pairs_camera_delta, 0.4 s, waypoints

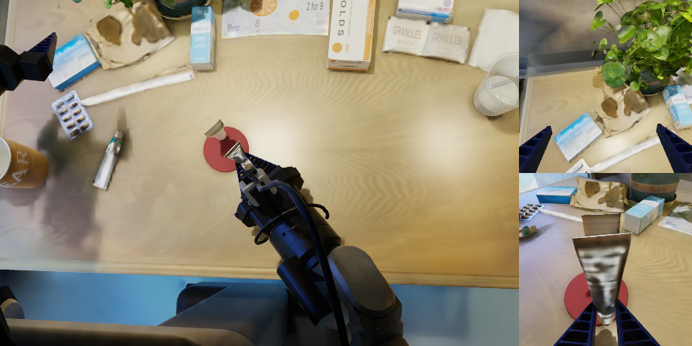R -28 -22 808, -54 -66 52, 76 -64 -2, 20. L -350 -202 667, 19 -72 67, 98 13 -14, 103. Camera 846, -13 -13 -98

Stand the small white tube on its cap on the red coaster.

R: position x=-13 y=-29 z=+21 rotation rx=+0.0 ry=-0.1 rz=-0.1 grip=-4
